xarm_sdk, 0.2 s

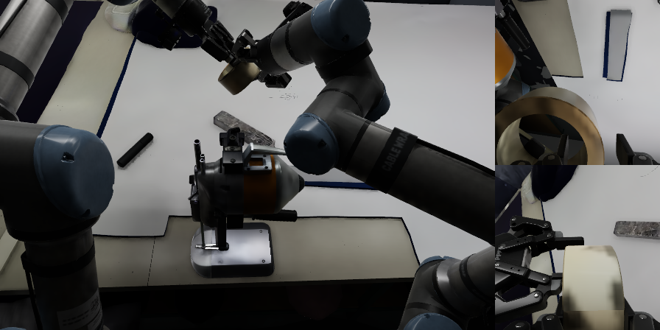R 513 -43 483, 63 39 -67, -24 -72 -65, 49. L 579 -27 462, -22 -73 -64, 97 -15 -17, 48. Camera -120 -1 896, 65 -6 -76, -4 -100 5
right.set_servo_cartesian([513.4, -43.2, 482.9, -135.9, -21.2, -37.4])
right.set_gripper_position(479)
left.set_servo_cartesian([579.3, -27.0, 462.1, -165.0, 48.4, 92.8])
left.set_gripper_position(466)

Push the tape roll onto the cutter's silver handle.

right.set_servo_cartesian([492.4, -75.2, 478.2, -140.6, -24.4, -33.5])
right.set_gripper_position(87)
left.set_servo_cartesian([581.2, 6.3, 487.5, -165.2, 48.4, 92.7])
left.set_gripper_position(652)
